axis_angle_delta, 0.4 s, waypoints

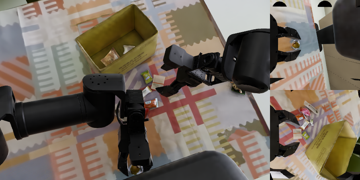R 364 -171 47, 28 42 -87, 83 -56 0, 75. L 109 14 51, -60 15 -79, 24 97 0, 46. Camera 151 2 793, 27 -9 -96, -33 -94 0

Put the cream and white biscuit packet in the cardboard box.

right position: 0.3 0.6 -3.8; rotation: 0.02 0.01 1.00 4.6; gripper: 7.1
left position: 0.0 0.0 0.1; rotation: 0.79 -0.12 -0.60 0.1; gripper: 4.3
